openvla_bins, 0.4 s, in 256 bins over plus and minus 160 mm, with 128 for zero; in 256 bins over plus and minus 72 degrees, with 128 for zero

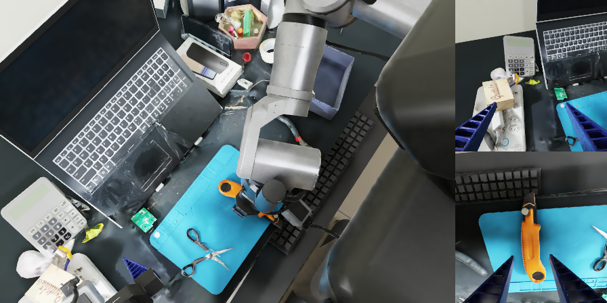R 55 102 922, 0 33 94, -62 74 -26, 54. L -212 217 705, -51 -39 77, 78 -59 21, 103. Camera 955, 0 -33 -94

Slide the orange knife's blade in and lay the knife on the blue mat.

128 131 138 128 128 128 130 128 128 128 128 128 128 255
